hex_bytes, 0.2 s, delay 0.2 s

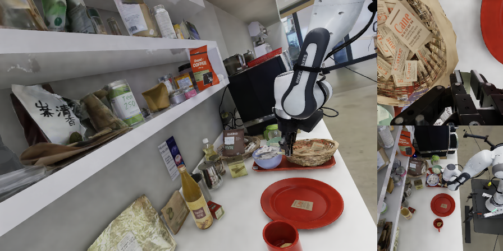R 301 430 742, -13 98 16, -78 -1 -62, 18. Camera 548, -8 21 97, 93 36 0

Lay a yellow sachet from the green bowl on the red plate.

8C89138137F58137C1FFE
